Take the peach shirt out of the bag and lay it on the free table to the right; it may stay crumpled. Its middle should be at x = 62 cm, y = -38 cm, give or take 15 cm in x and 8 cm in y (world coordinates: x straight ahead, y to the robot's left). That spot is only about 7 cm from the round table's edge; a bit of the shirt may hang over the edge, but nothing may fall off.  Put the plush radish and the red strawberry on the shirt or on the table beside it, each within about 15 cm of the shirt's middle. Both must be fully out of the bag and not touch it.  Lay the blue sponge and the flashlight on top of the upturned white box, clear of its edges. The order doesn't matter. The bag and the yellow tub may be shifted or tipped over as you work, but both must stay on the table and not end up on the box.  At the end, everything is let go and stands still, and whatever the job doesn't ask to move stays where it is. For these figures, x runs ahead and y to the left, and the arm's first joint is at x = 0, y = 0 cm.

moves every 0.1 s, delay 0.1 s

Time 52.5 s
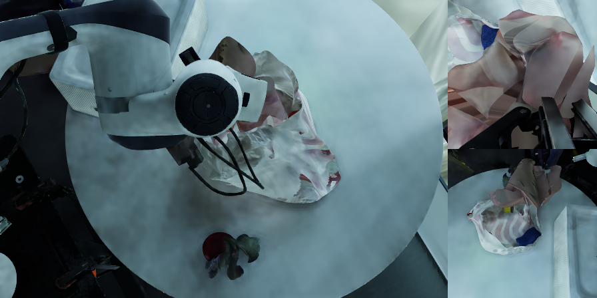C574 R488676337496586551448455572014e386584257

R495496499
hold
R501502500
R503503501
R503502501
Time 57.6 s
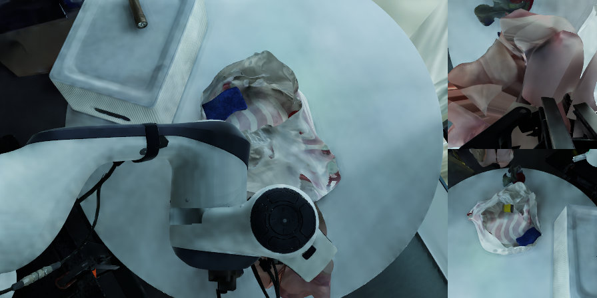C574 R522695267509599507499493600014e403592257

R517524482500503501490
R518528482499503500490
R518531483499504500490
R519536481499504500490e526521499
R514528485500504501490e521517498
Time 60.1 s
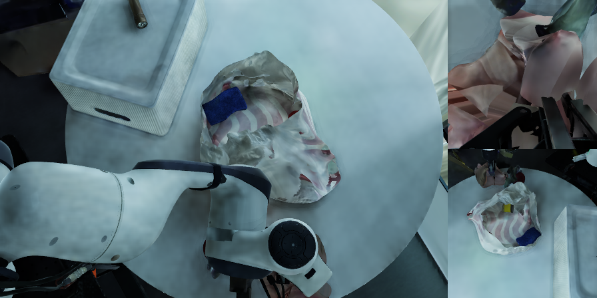C574 R530737258510599500505499600013e423612262

R484504502504501502490
R484504502504501502490
R484504501503501502490
R486503501503501502490
R488502502
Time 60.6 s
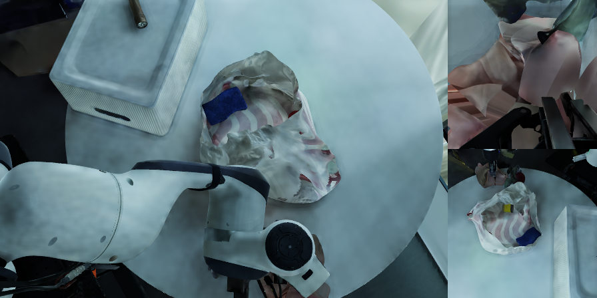C574 R529738258510600501506498600013e422611262

R490502502
R493502502
R496501501
hold
R501498499
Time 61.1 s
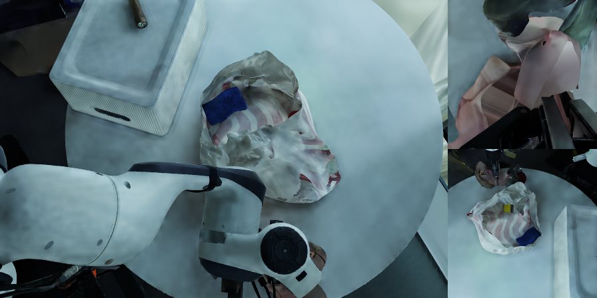C574 R526739259508600503507496600013e422610261

R502498499
R502498499
R502498499
R502498499
R502498499
R502498499
R502498499
R502498499
R502499500
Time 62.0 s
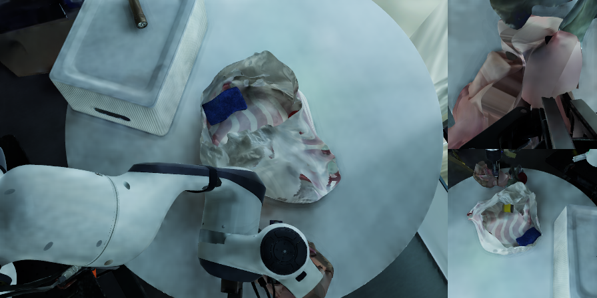C574 R526739258508600503507496600013e422610261

R502499500
hold
hold
hold
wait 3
R501500500500499500540
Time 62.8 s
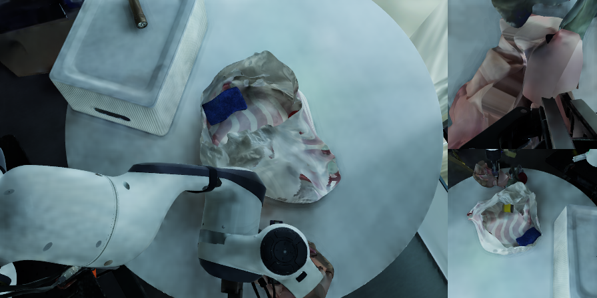C574 R526738258508600503507496600013e421610261

R501500500500499500540
R501500500500500500540
R501500500500500500533
R501500500500500500524
R501501500500500500516
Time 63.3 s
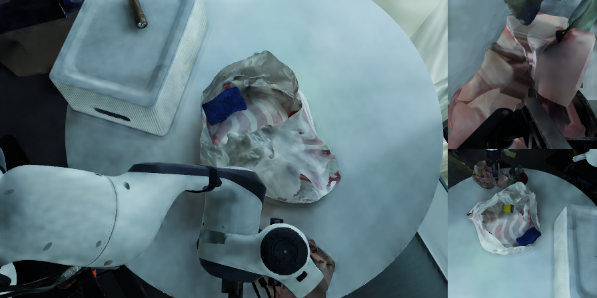C574 R526738259508600503506496600048e421610261

R500501500500500500508
hold
hold
hold
hold
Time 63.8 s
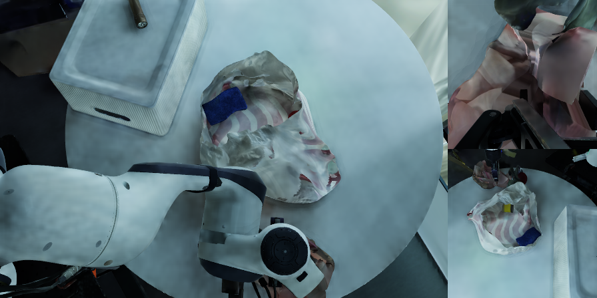C574 R527737259509600504506496600056e419607260

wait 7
R498477499
R496453498500499500500
R493430499500498501500
R488414500500497502500
R481412513501496503500
R476418525501496503500
R471435542502494504496
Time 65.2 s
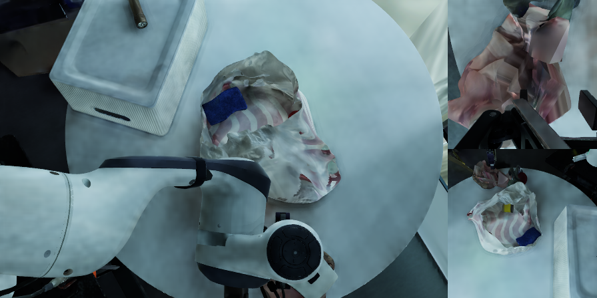C574 R526712261509599506501493600056e412600258

R468450555502492505500
R466466563502492506494
R467475568502491506500
R468482569501492506500
R471484569501492506500
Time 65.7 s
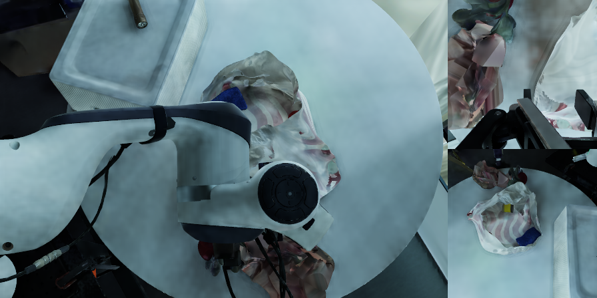C574 R515697289502599514486487598049e403593260

R473488569501492506500
R474490570502492505500
R475496570502492505500
R476501572503493506500
R478507573503492506495
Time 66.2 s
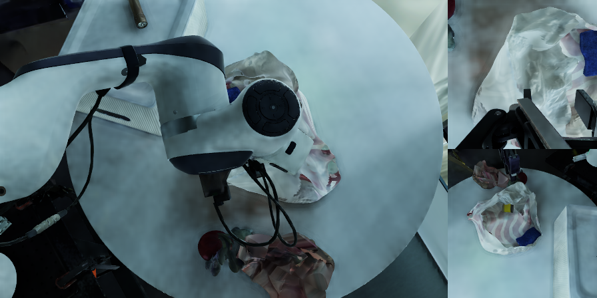C574 R506695314496598517473482595049e402594265

R480512574503492506495
R484524571503492506500
R487533568503492506500
R496551549502493505500
R505565532502494504500
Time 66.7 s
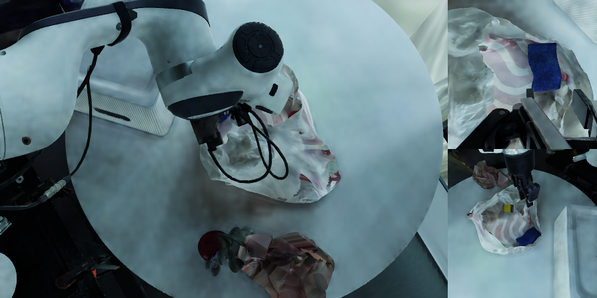C574 R497703340487597521463476590044e405600272

R510552516501496503500e528532514
R512532508e520523507
R510511505
R509498504
R505494504
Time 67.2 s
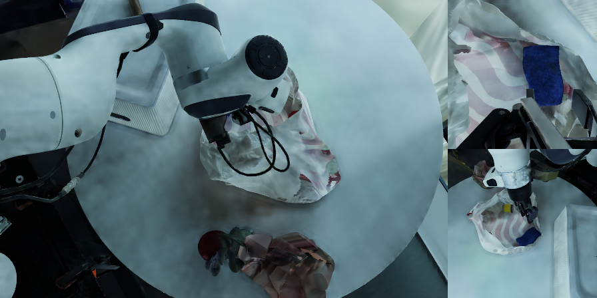C574 R499717343484596521461474588044e412607277

R503496504
R500499502
hold
R499502499
R500502498
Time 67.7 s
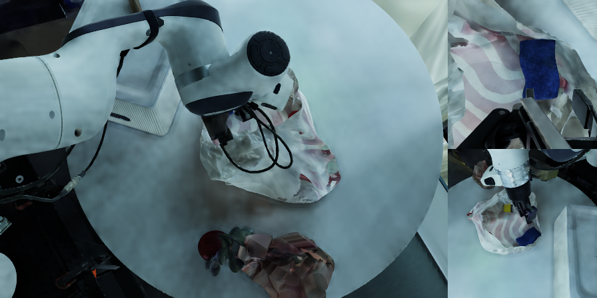C574 R500716344484596522460473588044e412608277

R500502499
hold
hold
hold
hold
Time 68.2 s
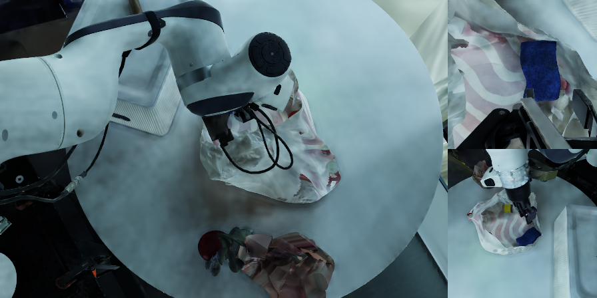C574 R500716344484596522460473588044e413609277

hold
R500514502
R499529504
R500538506
R502547508
R503549510
R504546510
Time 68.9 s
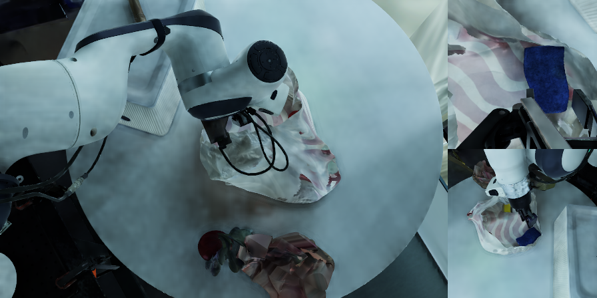C574 R498728345482596520461474588044e415613279

R504545511
R504545512502500498500
R504534511502500498500
R504529511503500498500
R503525511503500498500
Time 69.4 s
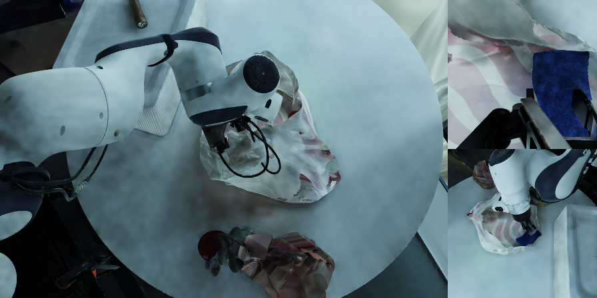C574 R497744347482597519461476589044e419621282

R502524512503500498500
R501525512503500498500
R502519510503500498500
R501516508503500498500
R501516501501501497500
